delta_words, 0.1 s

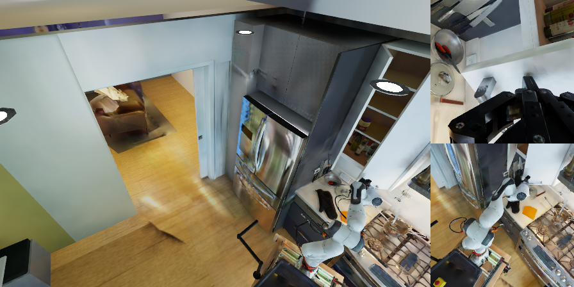R 1273 1437 1164, 31 40 86, 48 -85 21, 0. Camera 2027, 0 65 76, 100 0 0

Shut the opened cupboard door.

R right 29 up 16 away 74 cw 5 tipright 2 open 1
